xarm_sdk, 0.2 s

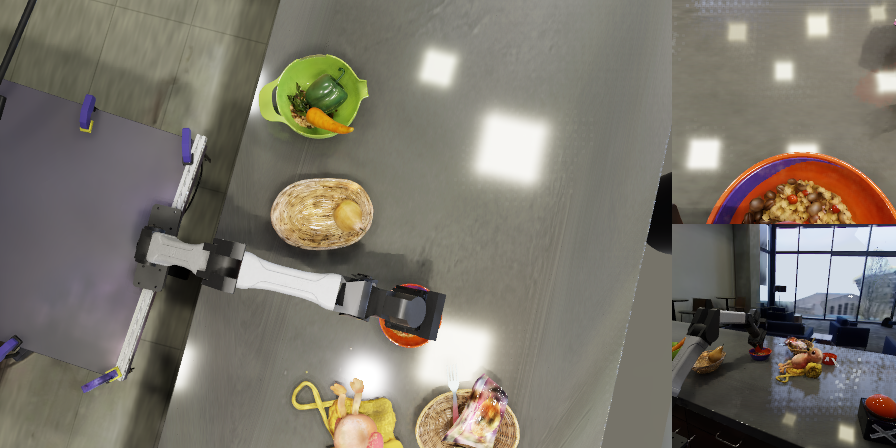R 603 -9 64, 69 -1 -72, -1 -100 0, 38. Camera 428 7 1439, -2 9 -100, 98 22 0
arm.set_servo_cartesian([602.6, -9.1, 64.3, 179.8, -44.0, -0.5])
arm.set_gripper_position(436)

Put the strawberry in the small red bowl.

arm.set_servo_cartesian([598.4, -12.7, 38.2, 180.3, -41.1, -1.3])
arm.set_gripper_position(272)
